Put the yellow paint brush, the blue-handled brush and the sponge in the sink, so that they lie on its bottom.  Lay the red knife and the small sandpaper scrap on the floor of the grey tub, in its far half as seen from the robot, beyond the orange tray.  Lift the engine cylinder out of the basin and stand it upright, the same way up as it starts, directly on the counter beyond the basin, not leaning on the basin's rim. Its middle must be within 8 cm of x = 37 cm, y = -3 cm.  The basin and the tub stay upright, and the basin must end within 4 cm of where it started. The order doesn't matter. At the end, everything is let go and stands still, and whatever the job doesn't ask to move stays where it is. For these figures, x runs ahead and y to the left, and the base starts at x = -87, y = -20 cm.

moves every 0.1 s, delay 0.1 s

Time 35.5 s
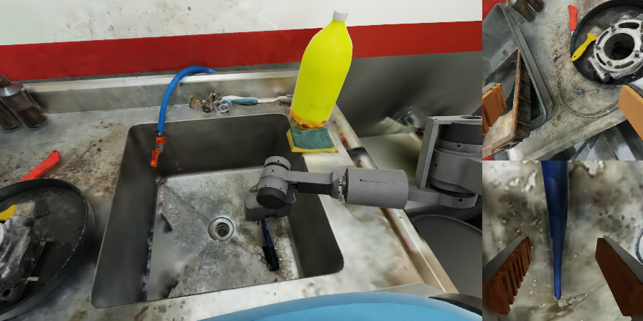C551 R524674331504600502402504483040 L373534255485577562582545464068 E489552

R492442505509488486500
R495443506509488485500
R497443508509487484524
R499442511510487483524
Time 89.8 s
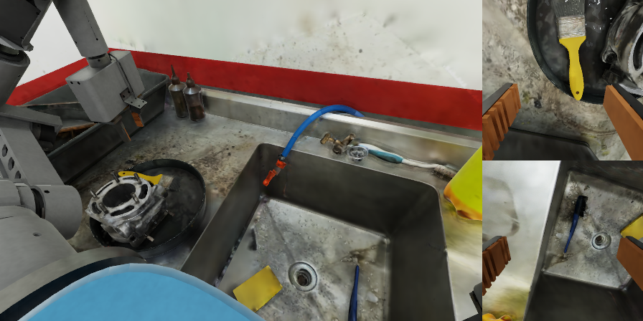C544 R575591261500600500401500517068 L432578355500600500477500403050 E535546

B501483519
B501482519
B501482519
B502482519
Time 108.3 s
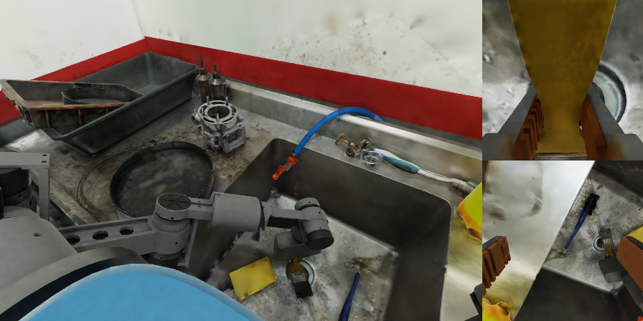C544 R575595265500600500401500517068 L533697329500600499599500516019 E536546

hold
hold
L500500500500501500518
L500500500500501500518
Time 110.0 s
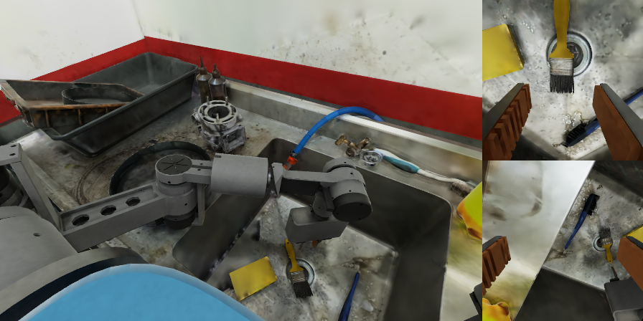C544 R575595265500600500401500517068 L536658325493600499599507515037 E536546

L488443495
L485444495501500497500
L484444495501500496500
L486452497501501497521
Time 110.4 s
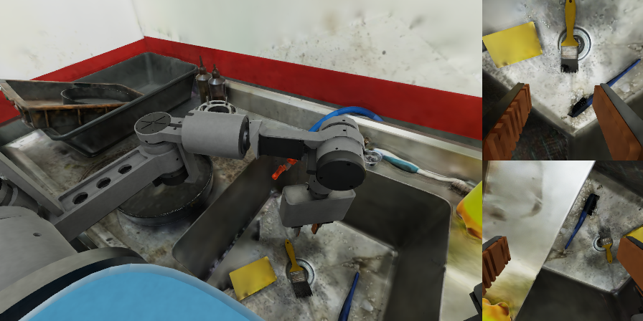C544 R575595265500600500401500517068 L531633322497600499599503514037 E536546

L488460497501500497521
L492475497500500498515
L496487500500500499511
L498494500
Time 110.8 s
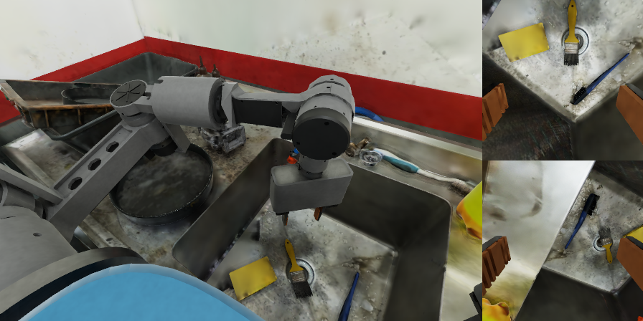C544 R575595265500600500401500517068 L526619321501600500599499514067 E536546

hold
hold
hold
hold
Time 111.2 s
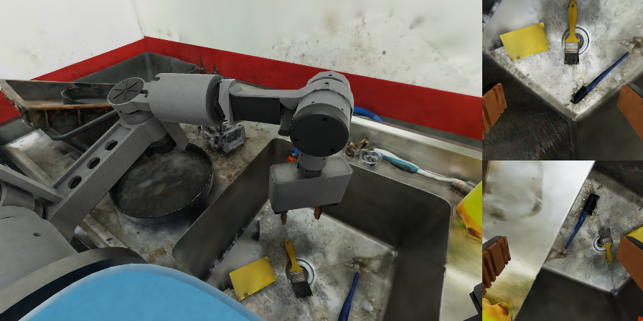C544 R575595265500600500401500517068 L526618320501600500599499514068 E536546

hold
hold
hold
hold
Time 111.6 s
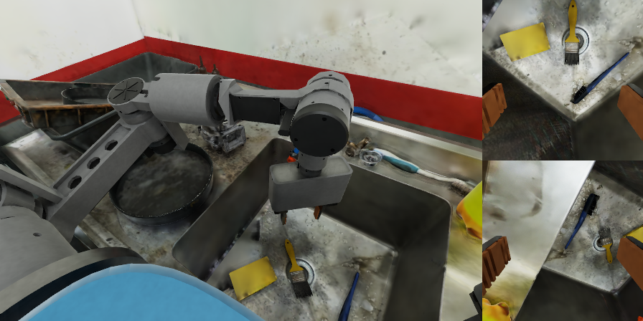C544 R575595265500600500401500517068 L526618320501600500599499514068 E536546

hold
hold
hold
hold
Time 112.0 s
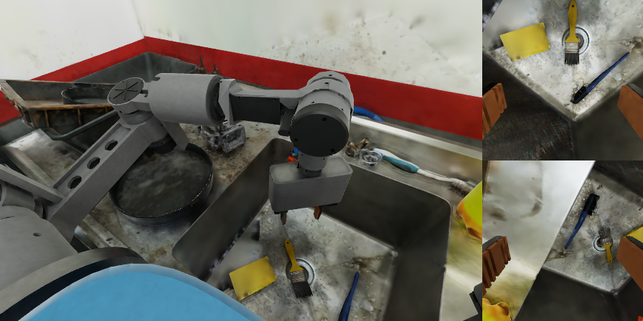C544 R575595265500600500401500517068 L526618320501600500599499514068 E536546

hold
hold
hold
hold
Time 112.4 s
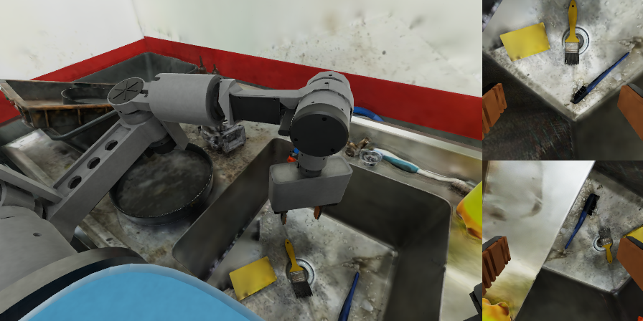C544 R575595265500600500401500517068 L526618320501600500599499514068 E536546

done
